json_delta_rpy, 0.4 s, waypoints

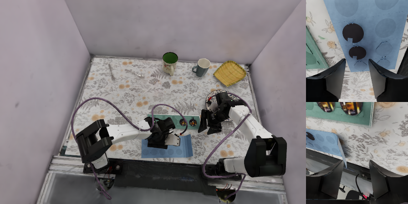R 193 -219 83, 0 35 -94, -4 -94 -35, 52. L 143 44 34, 2 -20 -98, -99 10 -4, 48. Camera -100 44 937, 47 2 -88, 4 -100 0

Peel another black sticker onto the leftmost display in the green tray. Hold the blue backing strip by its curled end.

{"right": {"position": {"x": -32.8, "y": 62.5, "z": -30.1}, "rotation": {"roll": 7.4, "pitch": -3.7, "yaw": 4.8}, "grip": 0.55}, "left": {"position": {"x": 0.6, "y": -5.2, "z": -7.1}, "rotation": {"roll": -0.3, "pitch": 0.5, "yaw": -0.7}, "grip": 0.53}}
